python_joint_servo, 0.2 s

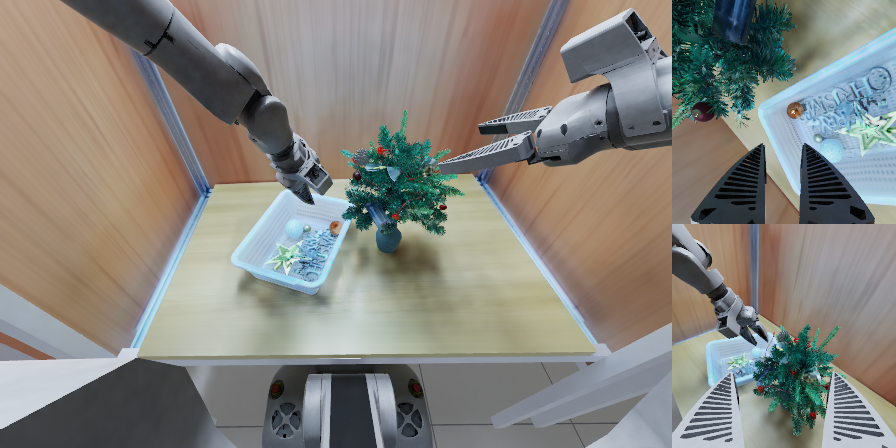R joints -98 -71 65 -143 89 -69 15, 291 -188 451, 63 52 -57, 71 -69 14, 119. L joints -59 21 154 -111 -34 15 -10, 469 80 218, 47 -21 -85, -59 64 -49, 48. Base. Head 0 45. Camera -114 27 679, 71 0 -71, 0 -100 -1
right.servo_j([-1.708, -1.238, 1.128, -2.502, 1.552, -1.199, 0.258])
right.gripper.move(0.119)
left.servo_j([-1.023, 0.366, 2.686, -1.935, -0.586, 0.269, -0.182])
left.gripper.move(0.048)
base.move(0.000, 0.000, 0.000)
head.move(-0.001, 0.779)

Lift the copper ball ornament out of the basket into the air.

left.servo_j([-0.959, 0.332, 2.712, -1.922, -0.516, 0.283, -0.109])
left.gripper.move(0.050)
head.move(0.000, 0.777)
